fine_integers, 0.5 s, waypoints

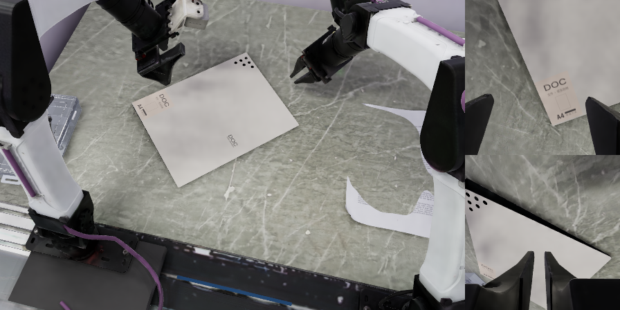R 443 -29 80, 32 34 -88, -50 -73 -46, 13. L 376 247 127, 21 -45 -87, -93 -36 -4, 90. Camera -111 -5 712, 46 10 -88, 22 -97 0
44295,-2923,8044,-25615,8171,-2880,1259,37639,24670,12722,23023,-16054,6466,8986

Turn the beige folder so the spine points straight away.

48306,4948,7281,-23550,9711,-3448,208,40128,26196,10370,21273,-18634,5049,8986
